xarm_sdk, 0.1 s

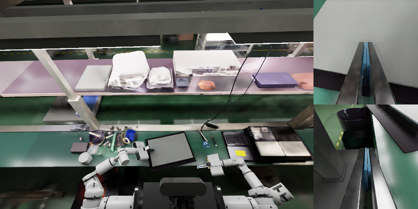R 299 -248 6, -2 89 -45, 100 2 0, 0. L 432 142 44, 28 -69 -67, -93 -37 0, 0. Camera -42 73 1251, 64 2 -77, 0 -100 -3
right.set_servo_cartesian([298.8, -247.7, 5.9, -179.4, -63.5, 90.6])
right.set_gripper_position(0)
left.set_servo_cartesian([432.4, 141.9, 44.1, -179.6, -48.2, -68.4])
left.set_gripper_position(0)

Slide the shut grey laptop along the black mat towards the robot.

right.set_servo_cartesian([298.8, -247.7, 5.9, -179.6, -63.4, 90.7])
left.set_servo_cartesian([442.6, 132.7, 47.5, -179.6, -47.8, -68.9])
